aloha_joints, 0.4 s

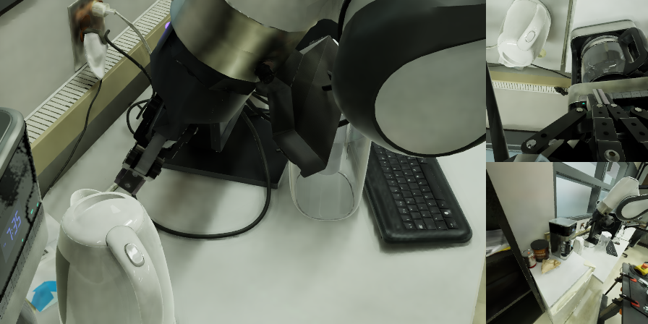R joints -3 -6 1 -132 -8 155 10, 619 -19 333, 50 -6 -86, 6 100 -3, 0. Camera 441 442 711, 14 -79 -60, -98 -18 0
[-0.048, -0.108, 0.021, -2.298, -0.136, 2.708, 0.167, 0.00]

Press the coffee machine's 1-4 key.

[-0.042, -0.045, 0.027, -2.234, -0.110, 2.734, 0.186, 0.00]
